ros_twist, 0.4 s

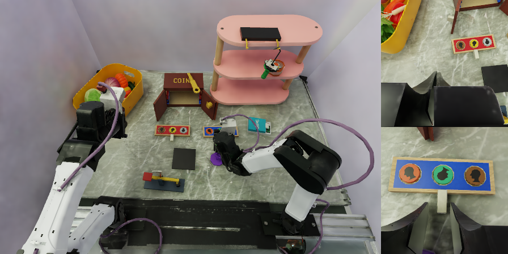R 335 -86 28, 89 5 -45, 8 -100 4, 31. L 271 277 232, 86 -13 -50, -15 -99 1, 0. Camera -144 44 846, 55 1 -83, 2 -100 1

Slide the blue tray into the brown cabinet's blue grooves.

right_twist: {linear: {x: 0.001, y: -0.002, z: 0.000}, angular: {x: 0.01, y: 0.00, z: 0.00}}
right_gripper: {position: 0.000}
left_twist: {linear: {x: 0.000, y: 0.000, z: 0.000}, angular: {x: 0.00, y: 0.00, z: 0.00}}
left_gripper: {position: 0.000}
